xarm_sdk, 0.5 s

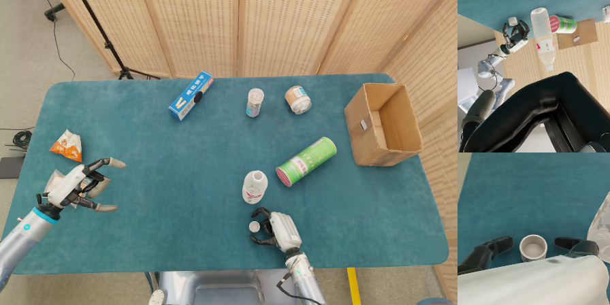R 294 -79 22, 9 86 -51, 99 -10 0, 49, tips 1 93 122, -9 133 142, -18 81 92, -32 81 77, -46 84 65. L 369 271 208, -7 -98 -17, 97 -10 21, 90, tips 9 72 137, 21 153 147, 26 73 91, 37 79 72, 53 79 64. Camera 221 -15 798, 37 2 -93, 1 -100 -1
right.set_servo_cartesian([293.7, -78.6, 21.5, 179.7, -59.7, 84.4])
right.set_gripper_position(434)
right.move_thumb(1.1, 93.2, 122.0)
right.move_index(-9.3, 133.2, 142.1)
right.move_middle(-18.0, 81.2, 91.7)
right.move_ring(-31.7, 81.1, 77.4)
right.move_little(-45.9, 84.0, 64.9)
left.set_servo_cartesian([369.1, 270.5, 207.8, 128.4, 74.3, 33.3])
left.set_gripper_position(779)
left.move_thumb(8.9, 72.2, 137.3)
left.move_index(20.6, 153.3, 146.6)
left.move_middle(26.0, 72.8, 91.2)
left.move_ring(37.2, 78.6, 71.9)
left.move_little(53.2, 79.4, 64.5)

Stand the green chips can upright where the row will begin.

right.set_servo_cartesian([299.2, -114.2, 68.0, 175.9, -51.7, 90.0])
right.set_gripper_position(819)
right.move_thumb(0.0, 87.6, 128.9)
right.move_index(-8.4, 142.1, 142.4)
left.set_servo_cartesian([369.4, 270.7, 207.9, 128.4, 74.3, 33.3])
left.set_gripper_position(830)
left.move_thumb(8.9, 72.4, 137.3)
left.move_index(20.6, 153.0, 146.6)
